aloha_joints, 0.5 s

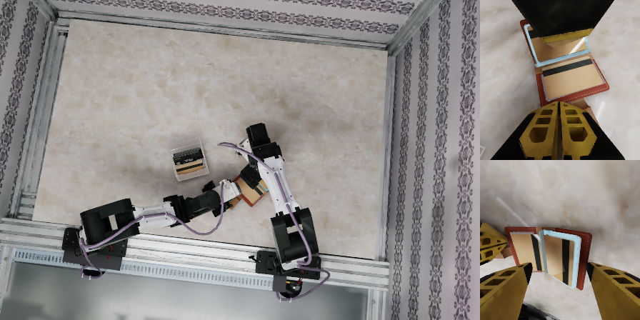R joints 21 100 67 -57 -2 -29, 280 -188 58, -1 2 -100, 77 -64 -2, 75. L joints -64 113 47 25 -8 -7, 209 -104 12, 44 -62 -65, -82 -57 -1, 0. Camera 55 -150 1451, 18 2 -98, 11 -99 0
[-1.110, 1.964, 0.823, 0.429, -0.145, -0.127, 0.00, 0.361, 1.744, 1.170, -0.988, -0.028, -0.510, 0.81]

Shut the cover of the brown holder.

[-1.109, 1.952, 0.821, 0.412, -0.142, -0.129, 0.00, 0.332, 1.771, 1.236, -1.103, -0.110, -0.554, 0.81]
